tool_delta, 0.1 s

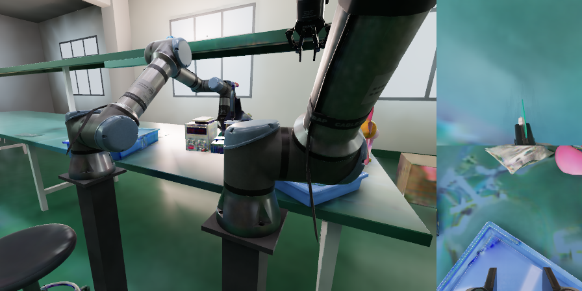R 296 -115 740, 21 88 42, 88 1 -47, 40. L 29 246 1270, -8 96 -26, 96 0 -28, 2. Camera 302, 0 25 97, 100 0 0

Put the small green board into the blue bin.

R500500500500500500501 L510500488500500500498
